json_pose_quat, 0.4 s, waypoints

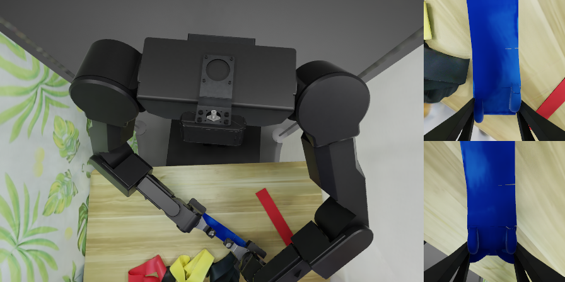R 399 -60 101, -2 -1 -100, 83 -56 -1, 48. L 524 154 104, -3 -1 -100, -85 53 2, 48. Base. Camera 293 6 1028, -19 -2 -98, -8 100 0
{"right": {"position": [0.399, -0.060, 0.101], "rotation": [0.001, 0.883, 0.468, -0.013], "gripper": 0.048}, "left": {"position": [0.524, 0.154, 0.104], "rotation": [0.014, 0.484, -0.875, -0.003], "gripper": 0.048}, "base": [0.000, 0.000, 0.000]}

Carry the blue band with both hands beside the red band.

{"right": {"position": [0.377, 0.084, 0.105], "rotation": [-0.040, 0.930, 0.364, -0.008], "gripper": 0.005}, "left": {"position": [0.553, 0.242, 0.098], "rotation": [0.017, 0.365, -0.930, -0.033], "gripper": 0.005}}
